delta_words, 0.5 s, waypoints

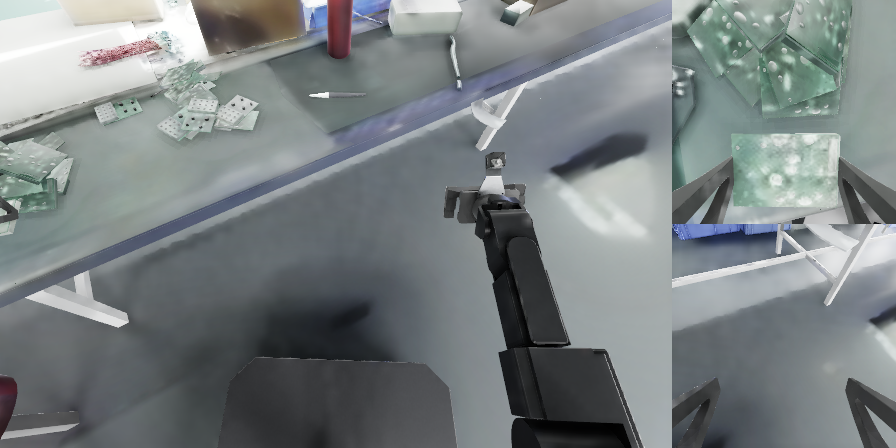R 308 519 381, 12 55 83, 99 -15 -5, 99. L -503 374 217, -10 93 35, 97 1 25, 77. Base. Camera 437, 2 87 50, 100 -2 0

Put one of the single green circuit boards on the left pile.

R right 0 close 1 L right 2 down 33 near 1 tipaway 0 close 11 B500500500
